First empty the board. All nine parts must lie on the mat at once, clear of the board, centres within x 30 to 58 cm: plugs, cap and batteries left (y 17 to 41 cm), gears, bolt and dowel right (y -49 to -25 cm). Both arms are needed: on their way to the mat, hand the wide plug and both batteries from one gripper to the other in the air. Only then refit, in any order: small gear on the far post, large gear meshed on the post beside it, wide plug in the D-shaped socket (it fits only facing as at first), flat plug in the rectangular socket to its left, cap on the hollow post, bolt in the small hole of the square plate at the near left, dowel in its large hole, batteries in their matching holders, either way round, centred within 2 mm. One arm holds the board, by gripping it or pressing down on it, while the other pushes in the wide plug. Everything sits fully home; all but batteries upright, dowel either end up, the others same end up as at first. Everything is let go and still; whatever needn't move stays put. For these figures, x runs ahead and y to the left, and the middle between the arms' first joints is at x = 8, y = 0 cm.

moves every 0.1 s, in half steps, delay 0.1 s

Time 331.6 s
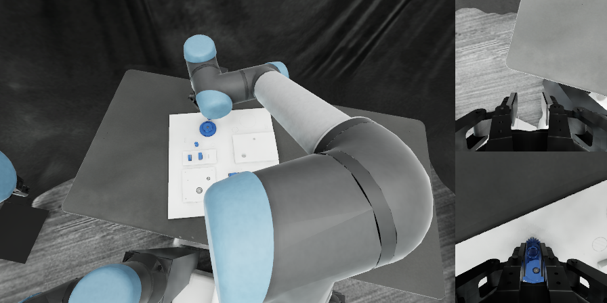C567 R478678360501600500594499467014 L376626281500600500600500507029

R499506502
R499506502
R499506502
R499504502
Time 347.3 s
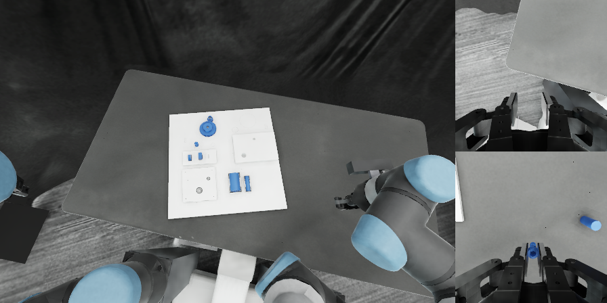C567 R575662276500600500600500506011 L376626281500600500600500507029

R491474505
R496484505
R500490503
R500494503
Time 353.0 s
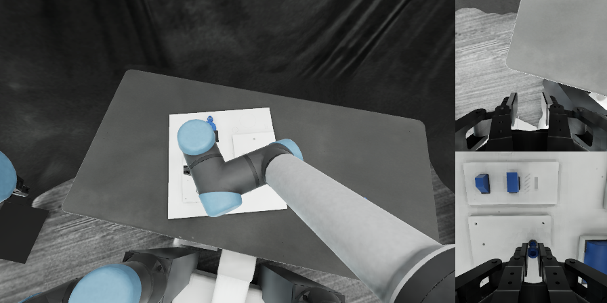C567 R478679303500600501600500506011 L376626281500600500600500507029

R501504498
R501504498
R501504498
R501504498
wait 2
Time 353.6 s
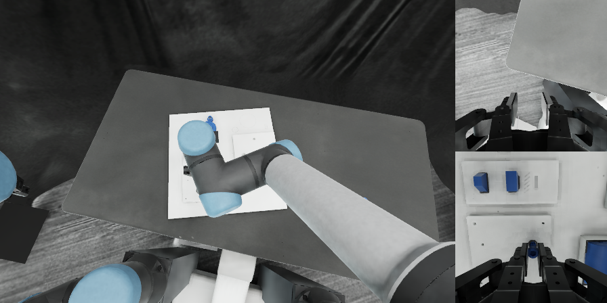C567 R478680303500600500600500506011 L376626281500600500600500507029

hold
R500502500
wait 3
R500502500
hold
R500502500
R500504500
R500504500
R500506500
R500506500
R500506500
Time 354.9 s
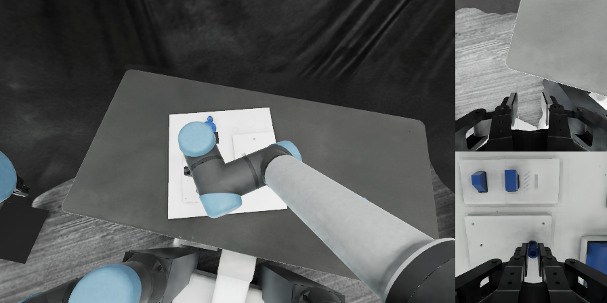C567 R478681303500600500600500506011 L376626281500600500600500507029

R500506500
R500506500
R500506500
R500504500
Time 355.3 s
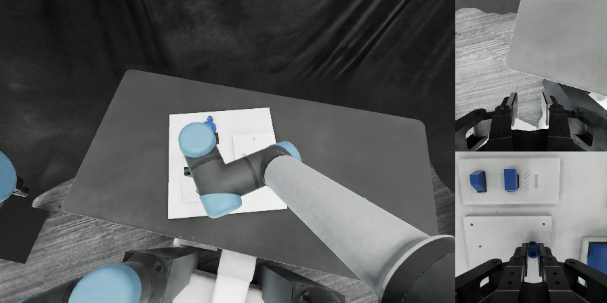C567 R478682303500600500600500506011 L376626281500600500600500507029

hold
R500502500
R500502500
R500504500
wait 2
R500504500
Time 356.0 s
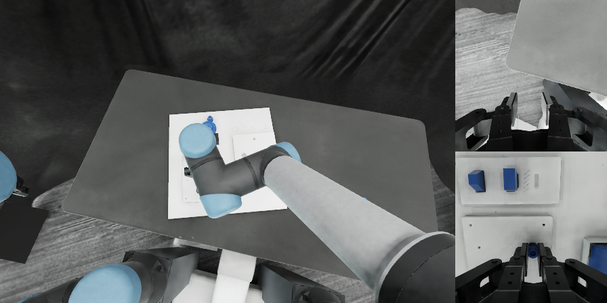C567 R478683303500600500600500506011 L376626281500600500600500507029

R500500500
hold
R501498498
hold
R501498498500500500519
R501498498500500500519
R501498498500500500519
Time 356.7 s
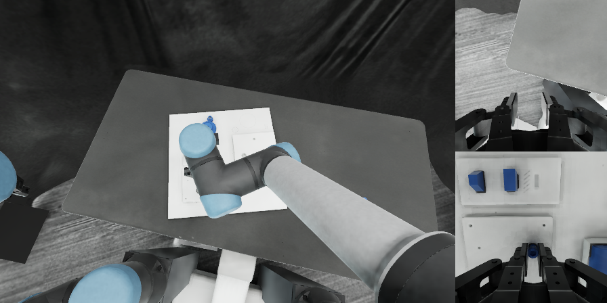C567 R478683303500600501600500506011 L376626281500600500600500507029

R501496498500500500519
R500496500500500500514
R500496500
R500488500
